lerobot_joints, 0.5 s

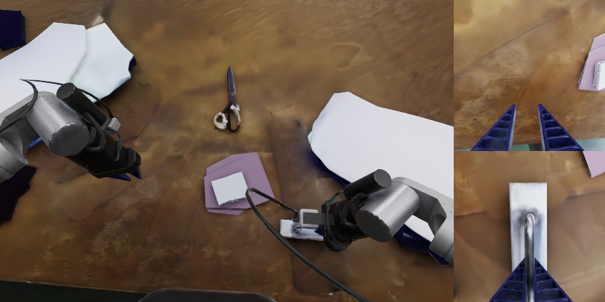R joints -80 -95 90 -120 -100 55 -138, 288 -279 60, -2 26 -97, 100 -4 -3, 9. L joints -78 75 -62 -97 103 82 39, 389 219 143, 2 -20 -98, 17 -96 20, 29. Camera 165 -38 840, 41 2 -91, 4 -100 0
{"right_j1.pos": -80.5, "right_j2.pos": -94.7, "right_j3.pos": 89.6, "right_j4.pos": -120.3, "right_j5.pos": -100.4, "right_j6.pos": 55.0, "right_j7.pos": -137.9, "right_grip.pos": 9, "left_j1.pos": -77.6, "left_j2.pos": 75.3, "left_j3.pos": -61.6, "left_j4.pos": -96.5, "left_j5.pos": 103.4, "left_j6.pos": 81.6, "left_j7.pos": 38.9, "left_grip.pos": 28}

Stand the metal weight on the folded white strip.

{"right_j1.pos": -88.2, "right_j2.pos": -91.3, "right_j3.pos": 84.2, "right_j4.pos": -120.0, "right_j5.pos": -105.2, "right_j6.pos": 63.4, "right_j7.pos": -135.9, "right_grip.pos": 0, "left_j1.pos": -77.6, "left_j2.pos": 75.3, "left_j3.pos": -61.6, "left_j4.pos": -96.5, "left_j5.pos": 103.4, "left_j6.pos": 81.6, "left_j7.pos": 38.9, "left_grip.pos": 29}
